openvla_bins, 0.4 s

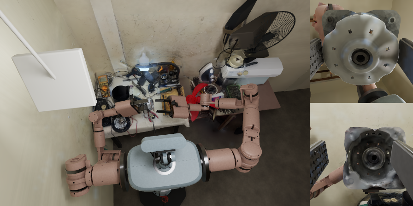R 19 16 1128, -95 -5 -32, -11 -88 46, 66. L -42 6 1147, 96 -22 -20, -28 -43 -86, 75. Camera 1344, -2 -46 -89

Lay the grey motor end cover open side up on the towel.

127 133 123 128 128 128 84 128 128 128 128 128 128 107
